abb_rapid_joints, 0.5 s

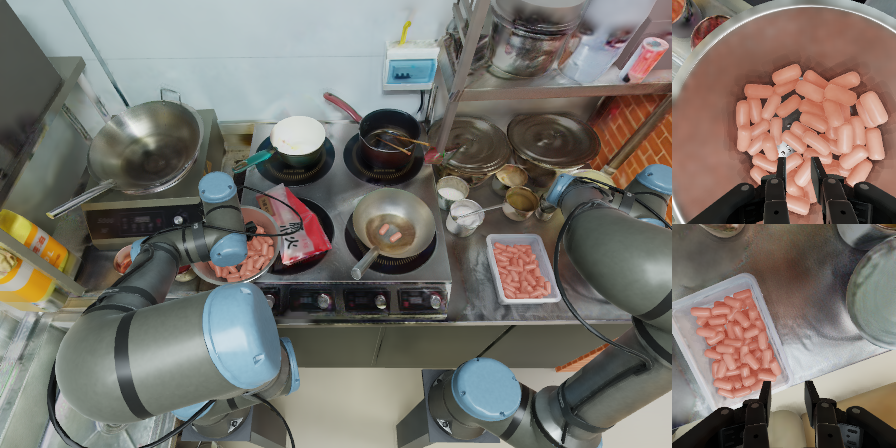R joints -122 -106 -110 -56 90 -12, 379 -681 235, -1 0 -100, -34 -94 0, 35. L joints -73 -81 -137 -46 95 -21, 383 287 246, 9 10 -99, 61 -79 -3, 26. Camera -148 -10 1183, 55 2 -84, 1 -100 -2
T_ROB_R: MoveAbsJ [-121.6,-105.9,-110.0,-55.9,90.4,-11.8], vmax, fine, tool0;
T_ROB_R: g_MoveTo 35.0;
T_ROB_L: MoveAbsJ [-73.4,-81.2,-137.3,-46.4,94.7,-20.6], vmax, fine, tool0;
T_ROB_L: g_MoveTo 25.9;

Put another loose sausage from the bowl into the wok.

T_ROB_R: g_MoveTo 34.7;
T_ROB_L: MoveAbsJ [-68.5,-78.7,-143.2,-41.1,95.1,-23.3], vmax, fine, tool0;
T_ROB_L: g_MoveTo 25.7;
